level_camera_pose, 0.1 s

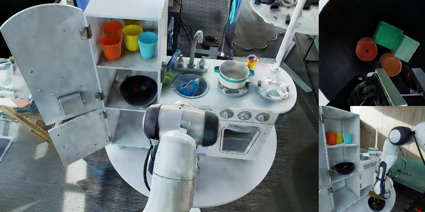R 102 1284 675, 0 100 1, -31 -1 95, 30. Camera 1320, 1 75 66, 100 -1 0
R525821419500600501469499595030

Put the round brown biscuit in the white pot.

R527810418500600500469500595000
